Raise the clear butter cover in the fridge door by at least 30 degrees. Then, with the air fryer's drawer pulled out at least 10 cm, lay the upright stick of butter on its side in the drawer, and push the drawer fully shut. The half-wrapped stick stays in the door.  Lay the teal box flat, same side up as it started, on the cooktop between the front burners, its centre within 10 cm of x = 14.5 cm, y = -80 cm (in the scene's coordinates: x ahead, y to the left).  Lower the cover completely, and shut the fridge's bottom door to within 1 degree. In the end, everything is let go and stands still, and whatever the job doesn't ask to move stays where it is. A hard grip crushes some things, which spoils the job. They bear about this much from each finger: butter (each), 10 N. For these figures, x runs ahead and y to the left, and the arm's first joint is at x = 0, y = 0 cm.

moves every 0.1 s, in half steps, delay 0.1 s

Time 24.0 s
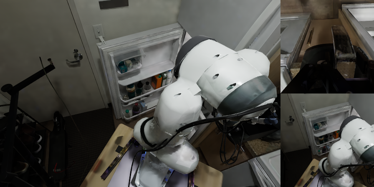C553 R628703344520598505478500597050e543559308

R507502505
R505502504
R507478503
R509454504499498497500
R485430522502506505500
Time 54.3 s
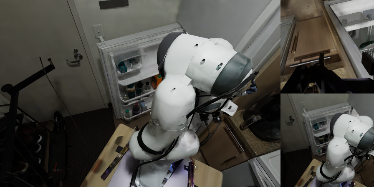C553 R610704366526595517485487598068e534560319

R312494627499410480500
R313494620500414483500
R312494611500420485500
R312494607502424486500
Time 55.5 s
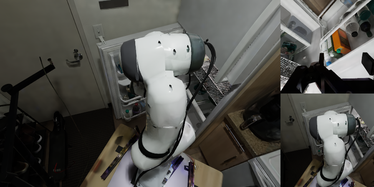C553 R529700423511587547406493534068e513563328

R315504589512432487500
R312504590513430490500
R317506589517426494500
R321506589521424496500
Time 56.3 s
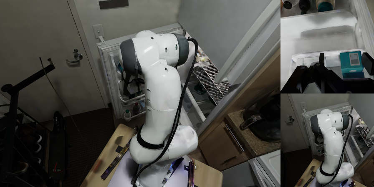C553 R478698449478578559406498466068e511573345

R457510515508470501500e541528538
R466508499504480500500e526516521
R474506489503484497500
R483504484502486494500
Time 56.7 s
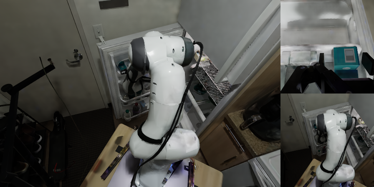C553 R474699454469574559410497456068e517578352

R485506483502488494500
R488506482502488494500
R492506484502492496500
R495506485502494496500
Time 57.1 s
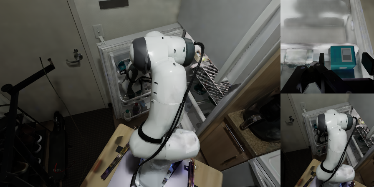C553 R472699454468574559412499453068e518578352

R501504487
R502502490
R500500494
R502498496
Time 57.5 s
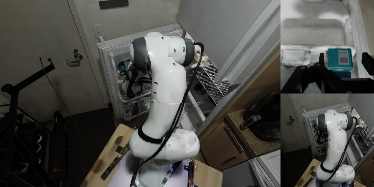C553 R471700452467574558413500451068e518578352

hold
R502496501
R502496501
hold
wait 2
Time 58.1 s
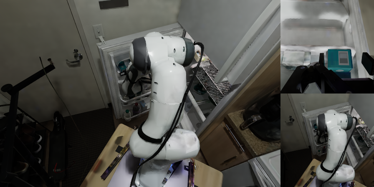C553 R472700452467574558413500451068e518578352

R500496500
hold
hold
hold
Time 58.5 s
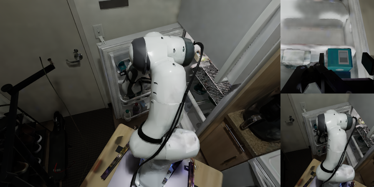C553 R471700452467574559413501451068e518578352

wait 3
R490504515501502503500
R480506533505502504500
R471510549508502507500
R465512564510502508500
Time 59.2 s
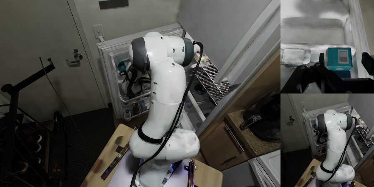C553 R471699453467574559413501451068e517578352

R463516569511502509500
R466520573511502509500
R468520569511502509500
R471518566512500507500
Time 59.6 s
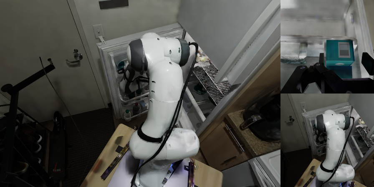C553 R467699459466571562413500451068e515582355

R474516565512500507500
R475514561510500506500
R481514551509500506500
R486514540507500503500
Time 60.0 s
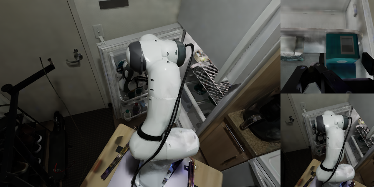C553 R464699465464568564413500451068e514586359

R491514529506500502500
R491514522
R494512519
R496512520
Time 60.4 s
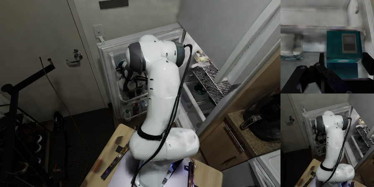C553 R463700467463567565413500451068e514587360

R497512518504500502484
R497510514504500502484
R497506507502500501487
hold
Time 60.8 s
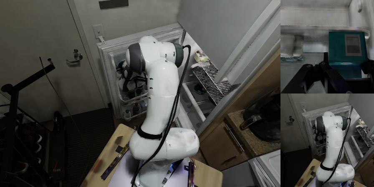C553 R462701469463566566412499452055e514589362

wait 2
R500502496
R500502496
R500502496
R500502496
R500502496
R507492483496500498500
R513484473494500498500
R527480449490500494500
R539474425486500492500
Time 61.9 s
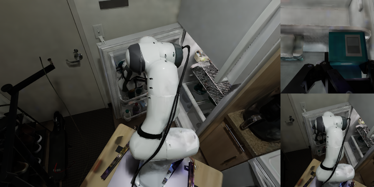C553 R462701469463565566413500452052e514589362

R554468403482500491500e541414432
R563460392480500490500e546406419
R572454380483500489500
R577450374483500489500
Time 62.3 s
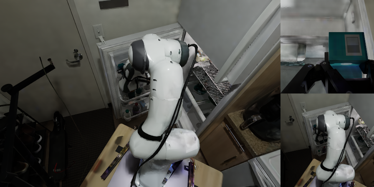C553 R467700459465571561412499452052e517583356

R572448370485498490500
R571450369485498490500
R564454386489500491500
R555458402490502494500
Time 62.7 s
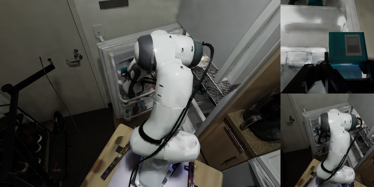C553 R475697445468577555413499450052e522573346

R537464431493504495500
R523470455
R513474473
R508478481
